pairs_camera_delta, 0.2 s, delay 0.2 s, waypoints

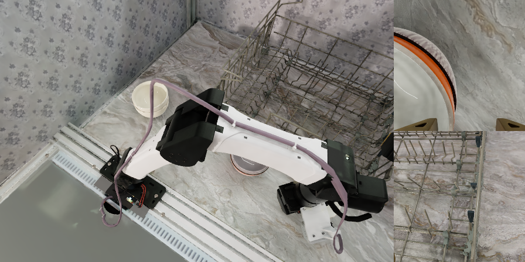R 466 45 536, 26 -29 92, 89 44 -12, 93. L 245 170 624, 10 40 91, -96 27 -1, 38. Camera 706, 1 -53 -85

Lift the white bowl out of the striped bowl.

R: position x=+0 y=+0 z=+0 | L: position x=+10 y=+1 z=+17 rotation rx=+0.8 ry=+2.8 rz=+0.2 grip=-5
